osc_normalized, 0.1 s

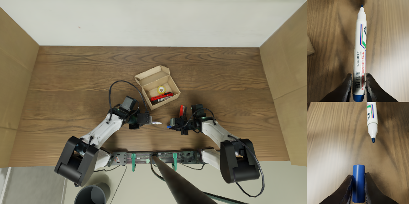R 171 -102 47, 1 77 -64, 100 -1 0, 15. L 195 58 61, -3 -57 -82, -100 3 2, 15. Camera 38 33 903, 32 -4 -95, -1 -100 3

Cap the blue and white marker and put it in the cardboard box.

[0.004, 0.017, -0.001, 0.000, 0.000, 0.000, 1.00, 0.000, 0.000, 0.000, 0.000, 0.000, 0.000, 1.00]
